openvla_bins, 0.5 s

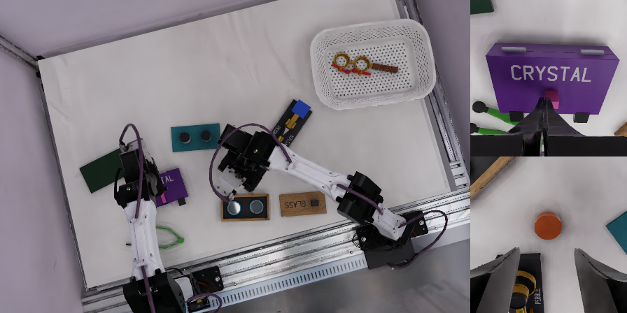R 26 21 1254, -26 35 90, -81 -59 0, 53. L -226 85 1249, -8 -12 99, 93 -37 3, 0. Camera 1322, 0 -9 -100

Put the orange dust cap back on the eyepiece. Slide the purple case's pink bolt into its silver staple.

127 129 130 129 129 128 160 128 126 128 127 128 129 0
